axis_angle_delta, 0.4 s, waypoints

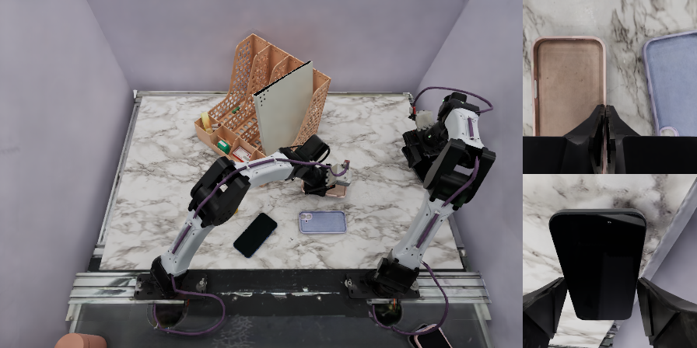R 397 -497 72, 18 4 -98, 28 -96 1, 72. L 288 -161 43, -12 -71 -69, -98 18 -2, 1. Camera -168 52 958, 50 -1 -87, 0 -100 1

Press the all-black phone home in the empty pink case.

right position: 0.0 0.0 0.0; gripper: 5.7
left position: -0.1 0.1 0.0; rotation: 0.67 0.73 0.11 0.6; gripper: 0.0
